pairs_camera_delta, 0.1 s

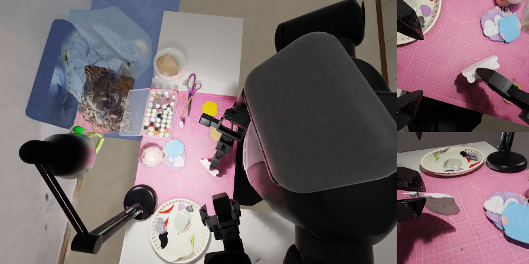R 57 152 789, -34 78 52, 28 -44 85, 9. L 71 272 716, -8 -15 99, 97 -23 4, 84. Camera 882, 0 -19 -98

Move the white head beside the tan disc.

R: position x=+8 y=-9 z=+7 rotation rx=+0.1 ry=-0.1 rz=-0.4 grip=-9 | L: position x=+0 y=+0 z=+0 rotation rx=+0.0 ry=-0.1 rz=+0.0 grip=+1
